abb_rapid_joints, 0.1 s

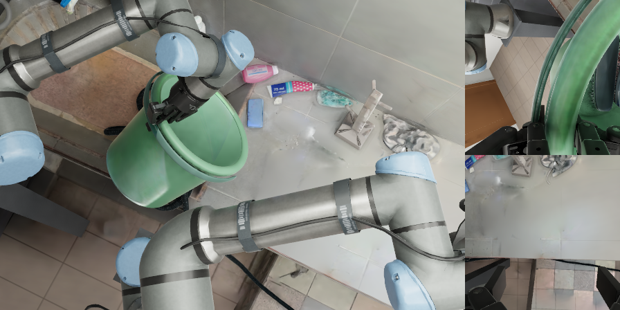R joints -146 -105 -51 -109 104 -56, 269 -820 595, 25 6 -97, 0 -100 -6, 87. L joints -134 -130 -38 -145 88 -93, 297 -193 414, -51 45 -74, 55 -49 -68, 24. Camera 23 -497 1535, 24 9 -97, 42 -91 2
T_ROB_R: MoveAbsJ [-146.3,-105.0,-50.6,-109.1,104.4,-56.1], vmax, fine, tool0;
T_ROB_R: g_MoveTo 87.0;
T_ROB_L: MoveAbsJ [-134.0,-129.8,-38.2,-144.8,88.5,-92.7], vmax, fine, tool0;
T_ROB_L: g_MoveTo 24.1;

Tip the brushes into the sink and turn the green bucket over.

T_ROB_L: MoveAbsJ [-129.9,-127.1,-40.5,-148.0,83.5,-97.5], vmax, fine, tool0;
T_ROB_L: g_MoveTo 0.4;
